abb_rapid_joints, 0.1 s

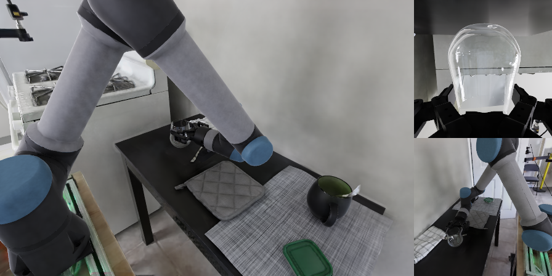R joints -202 -54 105 -59 -32 6, 480 179 110, -17 98 -7, -98 -17 0, 76. Camera 98 -436 509, 55 65 -53, 77 -64 2
MoveAbsJ [-201.6,-53.8,105.1,-58.8,-31.9,6.5], vmax, fine, tool0;
g_MoveTo 76.1;

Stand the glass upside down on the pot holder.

MoveAbsJ [-201.8,-56.9,104.8,-55.7,-31.7,6.6], vmax, fine, tool0;
g_MoveTo 36.0;
